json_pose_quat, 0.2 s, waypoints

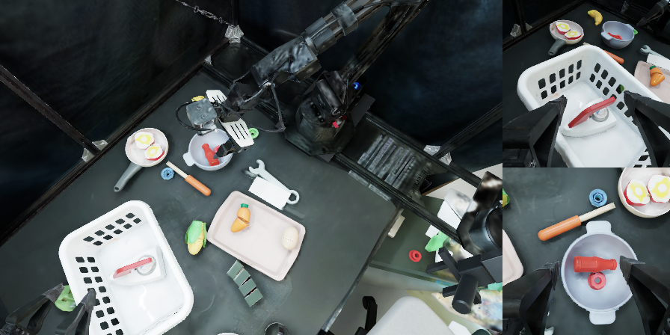R 151 -188 122, 30 54 -79, 93 -34 11, 59. L 105 193 190, 40 -84 -37, -84 -50 23, 59. Camera -120 -12 707, 24 -30 -92, -77 -63 0
{"right": {"position": [0.151, -0.188, 0.122], "rotation": [0.139, -0.765, -0.555, -0.294], "gripper": 0.059}, "left": {"position": [0.105, 0.193, 0.190], "rotation": [0.355, 0.749, -0.352, 0.435], "gripper": 0.059}}

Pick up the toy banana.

{"right": {"position": [0.156, -0.192, 0.122], "rotation": [0.135, -0.757, -0.572, -0.285], "gripper": 0.054}}
